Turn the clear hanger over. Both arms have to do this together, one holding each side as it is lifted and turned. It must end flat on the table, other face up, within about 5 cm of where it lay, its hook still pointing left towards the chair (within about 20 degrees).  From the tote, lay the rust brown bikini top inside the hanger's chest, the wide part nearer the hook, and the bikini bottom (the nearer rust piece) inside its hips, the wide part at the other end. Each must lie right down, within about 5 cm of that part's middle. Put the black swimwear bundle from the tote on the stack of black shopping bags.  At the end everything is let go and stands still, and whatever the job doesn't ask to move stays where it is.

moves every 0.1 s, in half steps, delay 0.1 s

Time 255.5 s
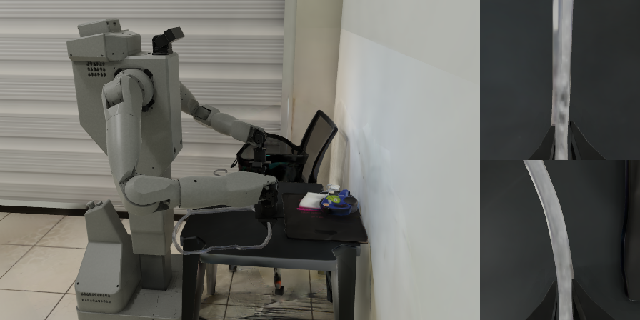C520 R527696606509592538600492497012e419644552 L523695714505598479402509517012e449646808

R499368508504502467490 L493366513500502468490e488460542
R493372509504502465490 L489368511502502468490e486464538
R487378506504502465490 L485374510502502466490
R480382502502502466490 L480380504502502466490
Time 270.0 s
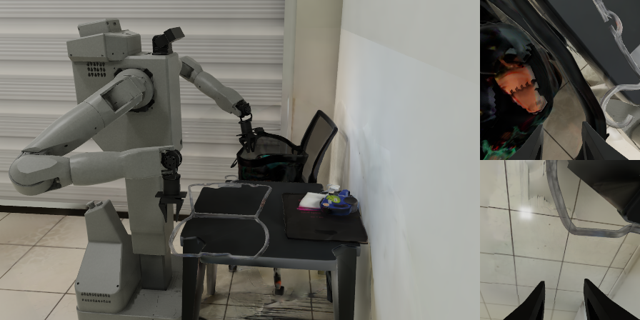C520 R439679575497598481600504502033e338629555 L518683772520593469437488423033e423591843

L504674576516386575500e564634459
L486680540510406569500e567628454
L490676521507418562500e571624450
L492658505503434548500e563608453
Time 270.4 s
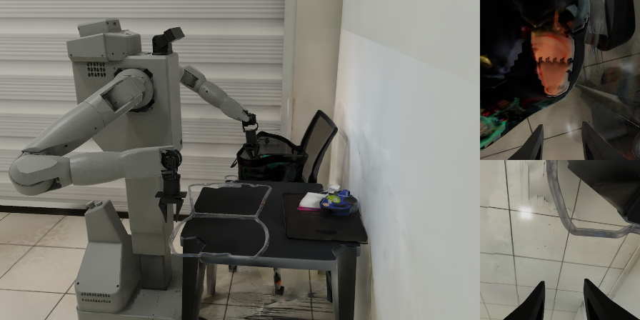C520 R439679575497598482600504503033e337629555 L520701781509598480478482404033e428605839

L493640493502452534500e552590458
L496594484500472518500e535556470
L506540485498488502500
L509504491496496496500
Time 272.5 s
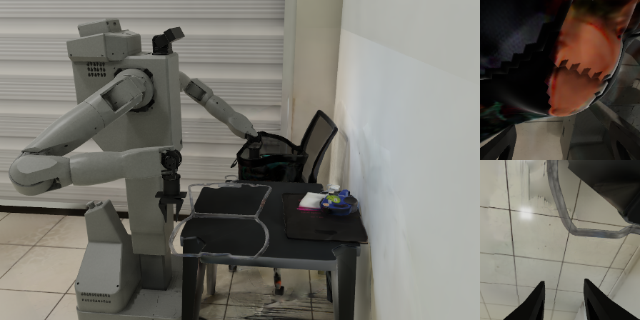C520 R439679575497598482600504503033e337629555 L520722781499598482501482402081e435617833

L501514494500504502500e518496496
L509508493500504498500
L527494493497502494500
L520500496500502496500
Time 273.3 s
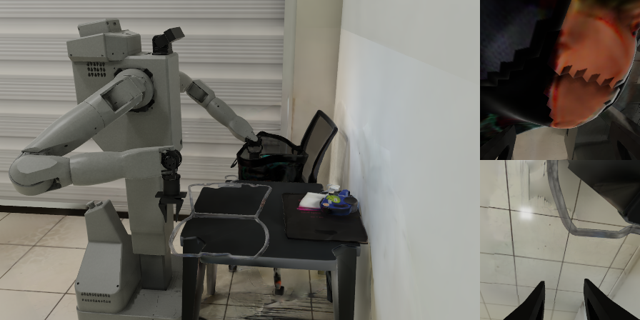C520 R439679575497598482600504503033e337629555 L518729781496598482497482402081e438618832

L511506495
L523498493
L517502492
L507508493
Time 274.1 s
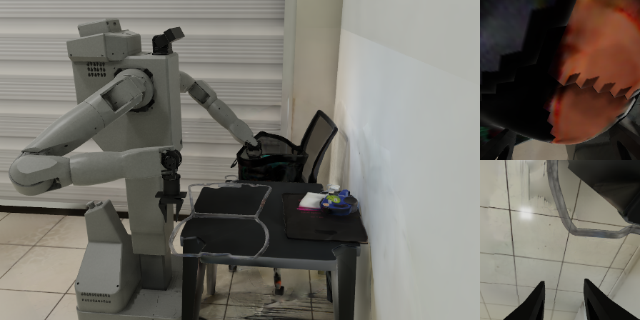C520 R439679575497598482600504503033e337629555 L517734780495598482497482402081e440618831

L518496496
L510500495
L505500493
L507498493
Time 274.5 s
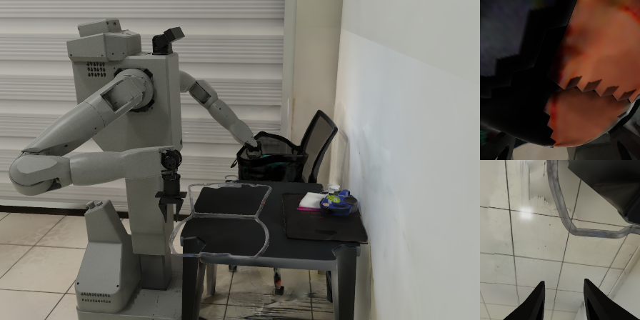C520 R439679575497598482600504503033e337629555 L518734780496598482497482402081e441618831

L505498493
L503498494
L504498496
hold
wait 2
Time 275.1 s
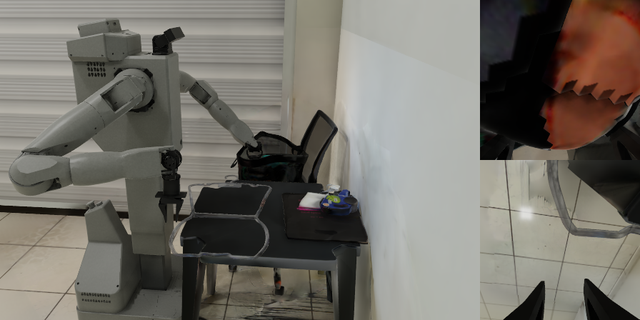C520 R439679575497598482600504503033e337629555 L519734780496598482497482402081e442618830

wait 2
L500500502500502500495
L500500500500502500495
L500500500500500500492
L500500500500500500492
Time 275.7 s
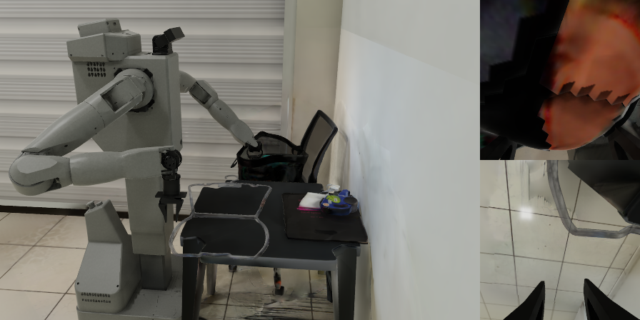C520 R439679575497598482600504503033e337629555 L519734780496598482496482402075e442618830

L498500502500500500492
L498500504500500500492
L499502506502500500492
L498502504502500500492
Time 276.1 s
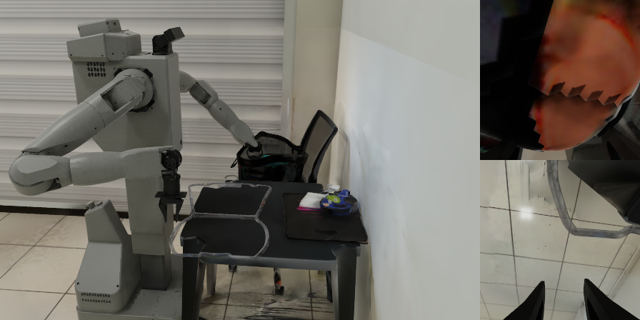C520 R439679575497598482600504503033e337629555 L519734778496598480496480402062e442618830

L501502506502500500492
L500502504500500500492
L500502504500500500492
L500500504502500500495
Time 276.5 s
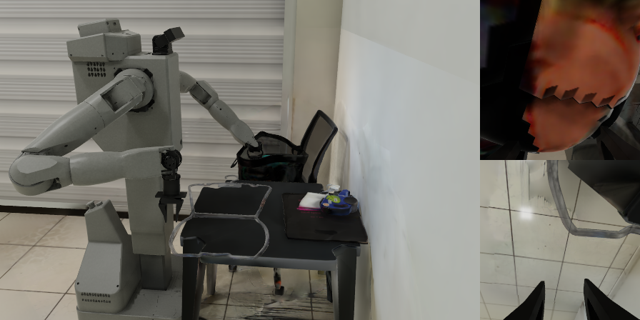C520 R439679575497598482600504503033e337629555 L519734777496598480496480402057e442618830

L500500504502500500495
L500500504500500500506
hold
hold
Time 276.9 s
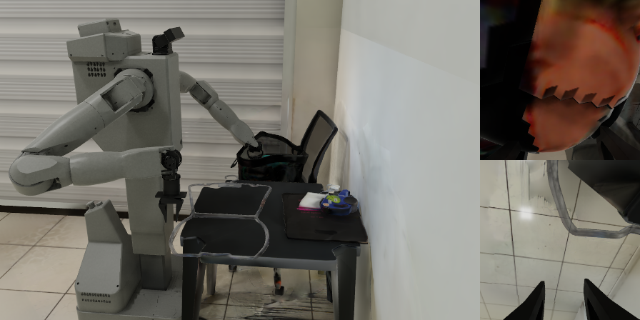C520 R439679575497598482600504503033e337629555 L519734777496598480496480402057e442618830

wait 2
L500488500
L500476500
L498448500
L500426500
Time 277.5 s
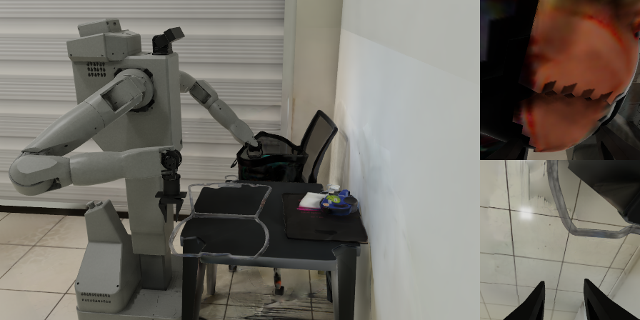C520 R439679575497598482600504503033e337629555 L518731779496598483496483402057e441615832

L508388495493500495500
L515362488489502489500
L514348484482504484500
L517348494482504480500
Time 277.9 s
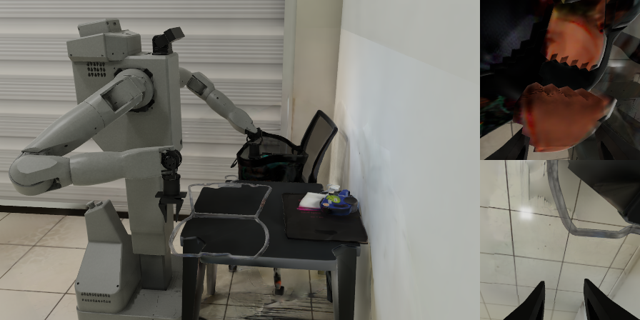C520 R439679575497598482600504503033e337629555 L521708780502598479494479402057e435605837

L514350498483504478500
L514350498483504478500
L510350481483508478500
L509352469483510478500
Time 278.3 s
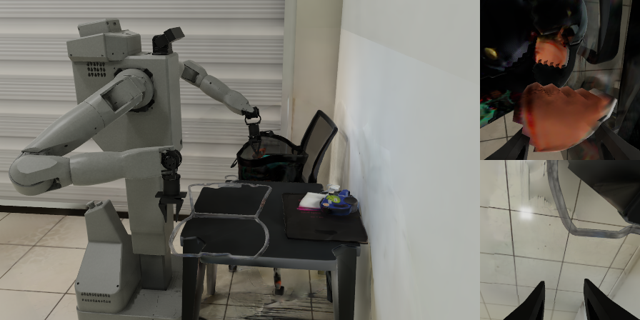C520 R439679575497598482600504503033e337629555 L524681782515594470488472405057e426591842

L491382422486520485500
L477412386491528491500
L464456353494534499500
L457486330494536503500
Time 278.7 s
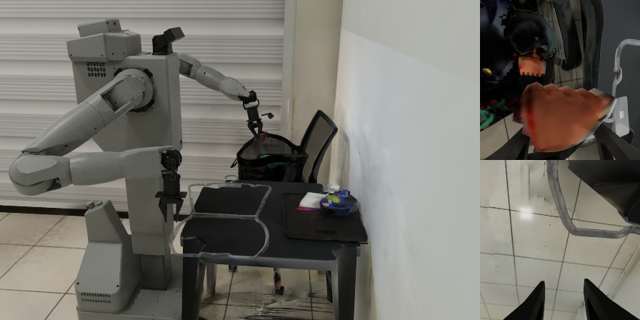C520 R439679575497598482600504503033e337629555 L523662768519592465472471408057e424587843

L455504330496534504500
L453506328495532507500
L453508332495530507500
L454510334495528507500
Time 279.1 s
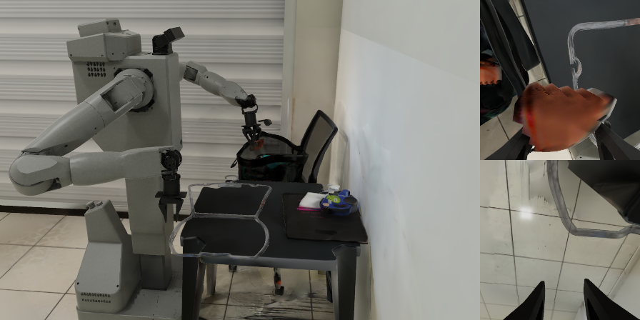C520 R439679575497598482600504503033e337629555 L516665741511593465456473414057e437598838

L450514335495526507500
L450514335494524505500
L452514334494522505500
L451516330494520505500e609554415
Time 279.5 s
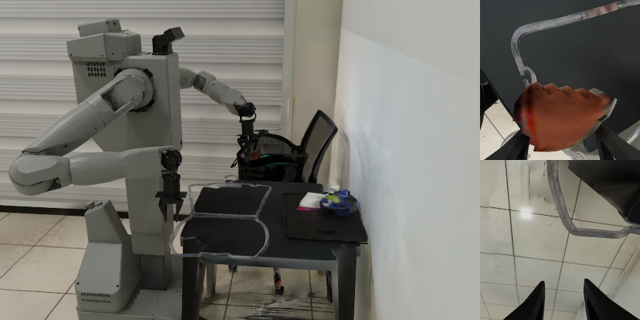C520 R439679575497598482600504503033e337629555 L510670716505594466447473420057e452609828

L446518325496520504500e616546403
L448514321496522502500e621542390
L452510316496522502500e621542376
L445514311496522504500e622540362
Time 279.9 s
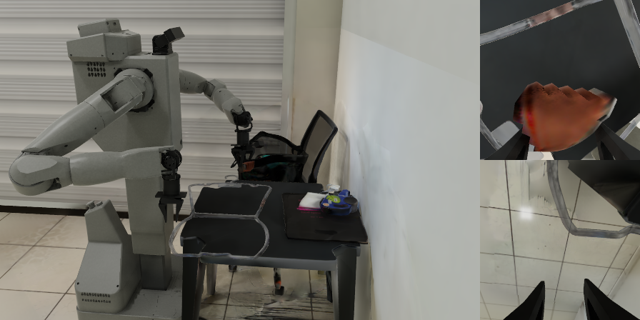C520 R439679575497598482600504503033e337629555 L503674692500594465440473425057e468617814

L442522307498522504500e620536346
L435524298496524504500e618532330
L434524288498524504500e616526314
L432526282498526504500e613522298
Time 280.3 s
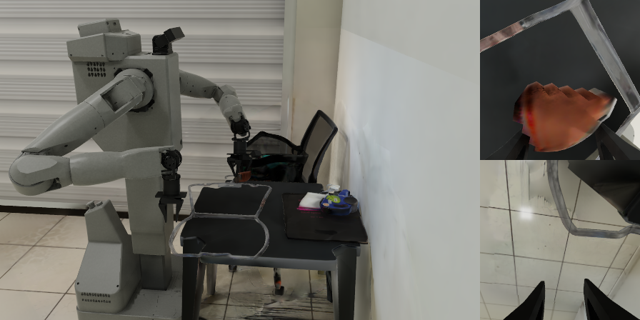C520 R439679575497598482600504503033e337629555 L498679671497594466435472430057e481622797

L427528275499526506500e607516283
L422530265499528506500e599512268
L419532259501528506500e588508255
L416534250500528504500e576508242
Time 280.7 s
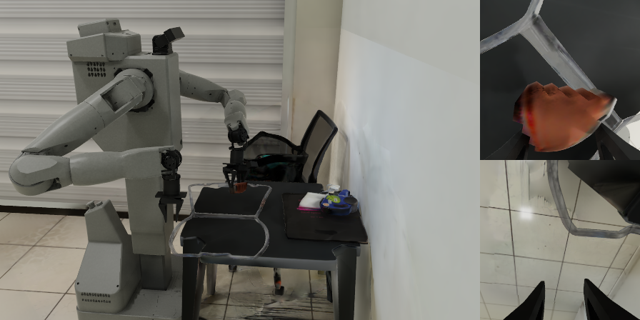C520 R439679575497598482600504503033e337629555 L493683651493594467430472434057e492624778

L414548250500528504500e556516238
L412562250500528504500e535528237
L414578270501524506500e513540257
L419592292500522504500e496552279
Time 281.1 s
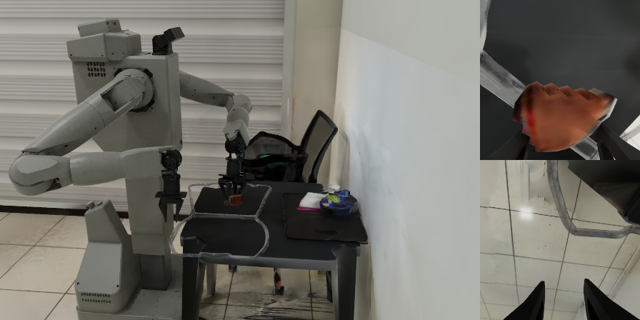C520 R439679575497598482600504503033e337629555 L489688631490594469426472439057e497627757

L426590325498518504500e484554315
L432584359498516504500e476554352
L436566398499512506500e474546394
L449540437499508506500e479534436
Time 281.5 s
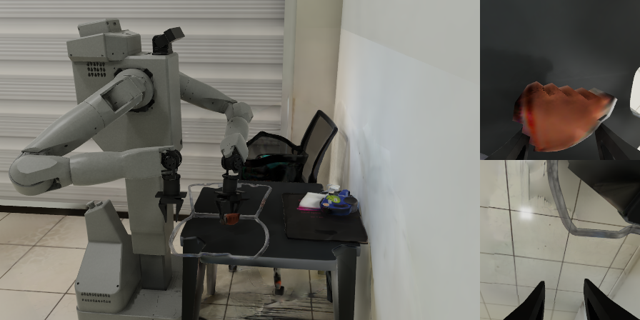C520 R439679575497598482600504503033e337629555 L484701612490595470422473443056e496632738

L465510472497504506500
L477494492497504506500
L492490497
L489490495
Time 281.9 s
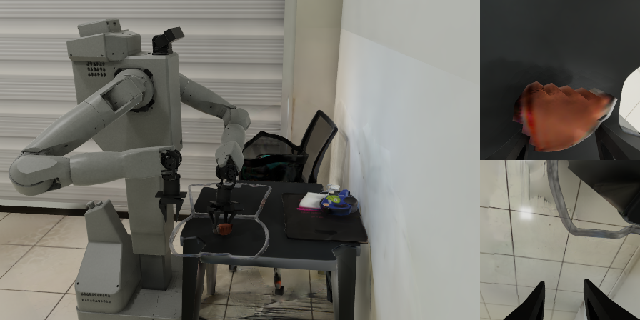C520 R439679575497598482600504503033e337629555 L479704609487595470421472445056e494635732

L489490493
L487488491
L491492495
L494494497
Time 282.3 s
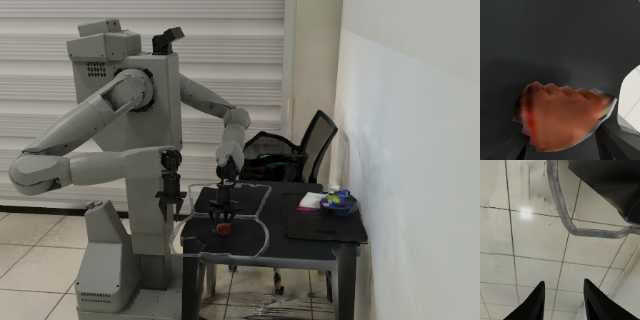C520 R439679575497598482600504503033e337629555 L480703608487594469421471445056e494635732

L496498498
hold
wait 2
L498500500500500500532
L500500500500500500532
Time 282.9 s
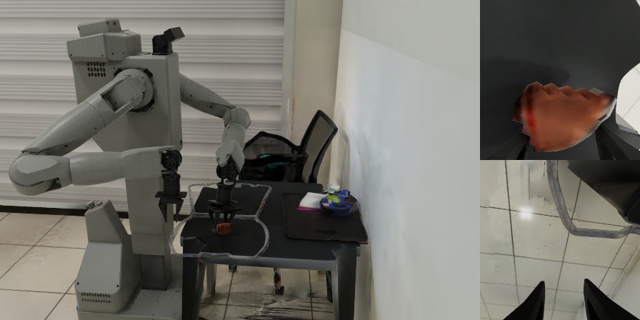C520 R439679575497598482600504503033e337629555 L479703608486594469421471445066e494635732

L500492502500500500522
L500484502
L502462502
L505446506
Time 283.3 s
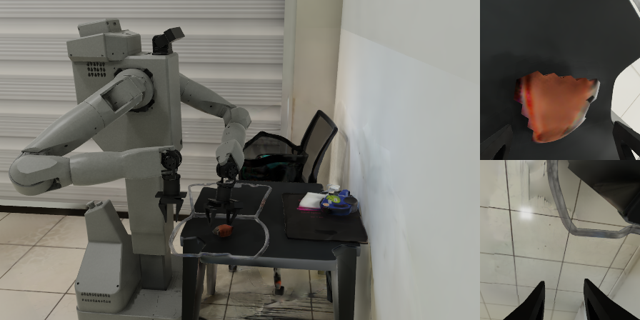C520 R439679575497598482600504503033e337629555 L479700608485594469422470445087e495633733

L513420525498504496500
L519404542495508494500
L536424589493516491500e533426599
L552454623488520485500e521434638
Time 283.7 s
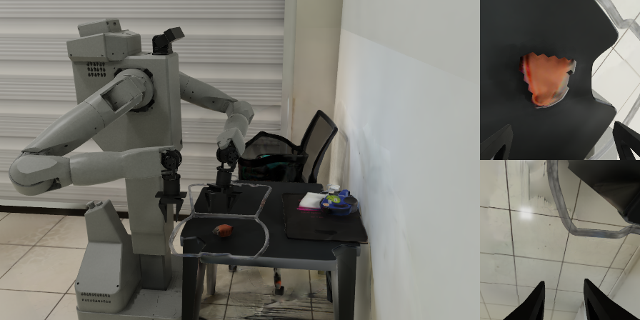C520 R439679575497598482600504503033e337629555 L480682613485593466418469452087e499626742

L561476652488524483500e501448669
L561482670486526483500e479458689
L556480683486530483500e464454701
L560476699484534482500e449438715
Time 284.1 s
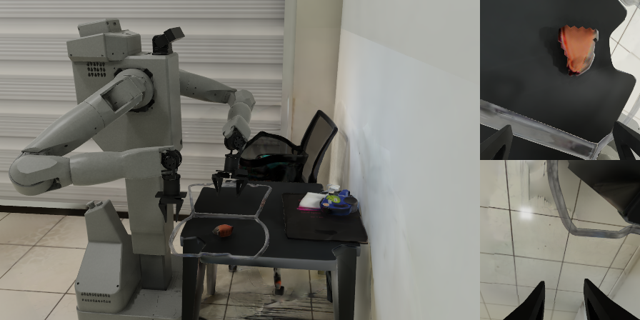C520 R439679575497598482600504503033e337629555 L488679633487591461411472465087e500618762

L566468714482538480500e434422725
L574466731481540478500e415410735
L574466749481544476500e394404741
L576464765479546476500e370406744
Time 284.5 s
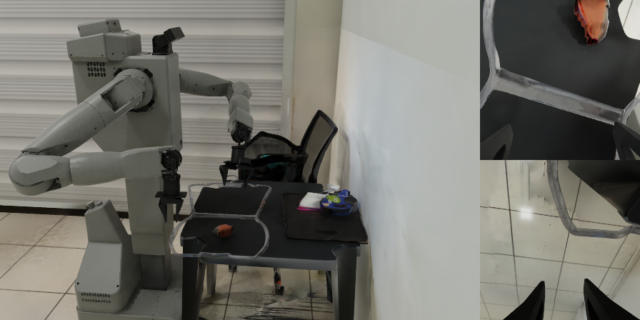C520 R439679575497598482600504503033e337629555 L495676651488588454405476479087e494611783

L577460781479550474500e348410744
L577458797479554472500e325418739
L577456815479558472500e306428731
L575458832481562470500e291438720
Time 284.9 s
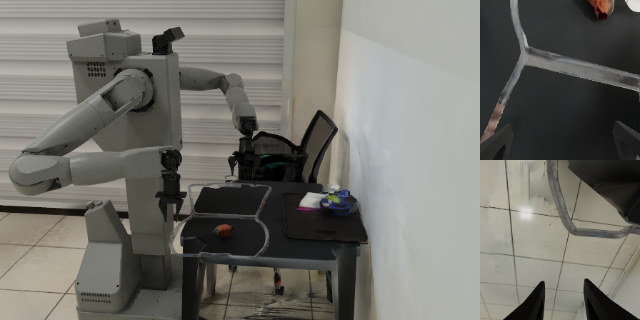C520 R439679575497598482600504503033e337629555 L504672670489584446402482492087e485604802

L575460850482566468500e281446705
L574462864484570468500e279454687
L576466878488572465500e285458667
L574478892494572466500e297462645
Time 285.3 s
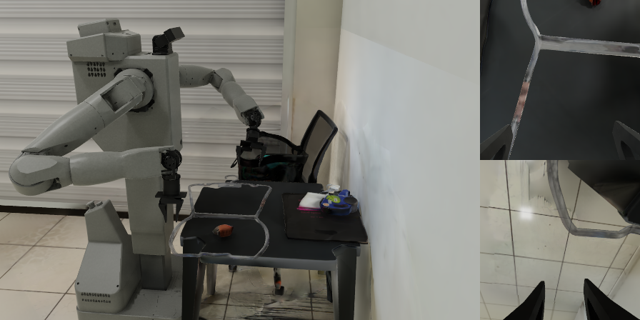C520 R439679575497598482600504503033e337629555 L511665690487577438401492510087e470600818

L575490902502572466500e312464623
L572494900508570465500e336464603
L573500890514566466500e364466579
L570504864519558468500e394472558
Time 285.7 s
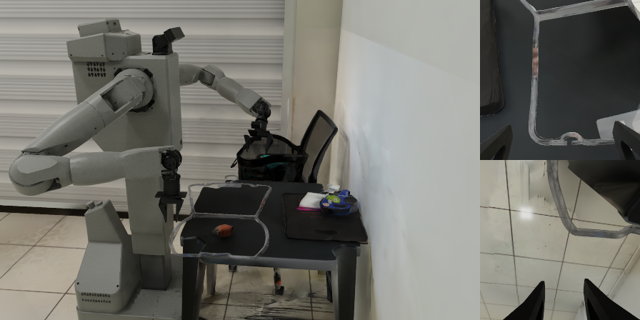C520 R439679575497598482600504503033e337629555 L521662727481577439407506536087e454598830

L561530819519550472500e430484536
L551554762517542476500e460498519
L529600672512528485500
L507636586507516493500
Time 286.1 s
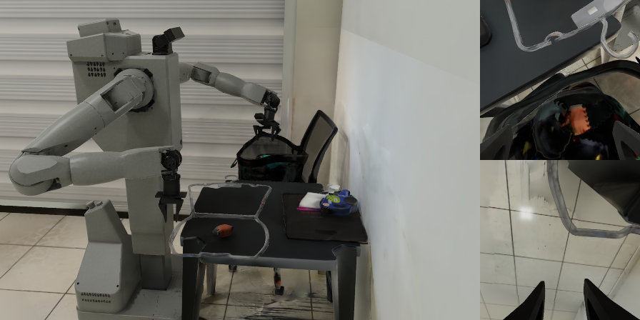C520 R439679575497598482600504503033e337629555 L533669776483586452421517559087e446597835

L485650510502510502500
L481646476500508502500
L485634473500506500500
L484628482500506502500e523562471
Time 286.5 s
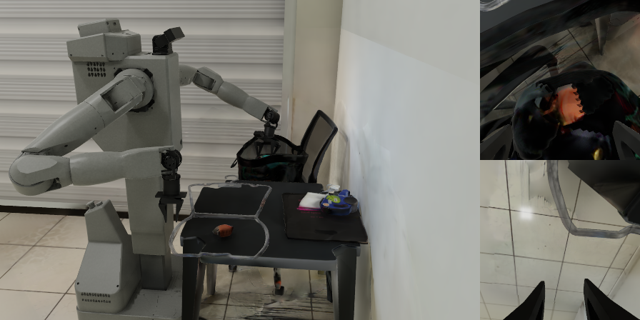C520 R439679575497598482600504503033e337629555 L531695774481586453424518563087e449604832

L485620490e519564470
L485622488e519564468
L480606486
L478578484
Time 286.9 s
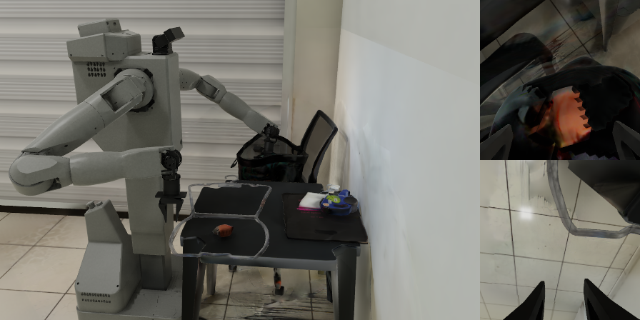C520 R439679575497598482600504503033e337629555 L531715774480587454424516563087e452613827

L489542491
L497524494
L500512500
L496508502
